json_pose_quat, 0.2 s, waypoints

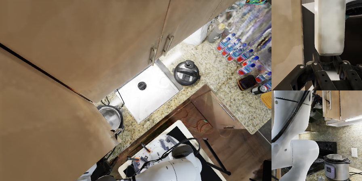R 479 179 943, 86 -41 -29, 44 90 2, 28. Camera 300 -9 1690, 17 -14 -98, -64 -77 0
{"arm": {"position": [0.479, 0.179, 0.943], "rotation": [0.582, 0.186, 0.781, -0.125], "gripper": 0.028}}

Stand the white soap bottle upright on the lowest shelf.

{"arm": {"position": [0.476, 0.196, 1.030], "rotation": [0.612, 0.139, 0.771, -0.109], "gripper": 0.000}}
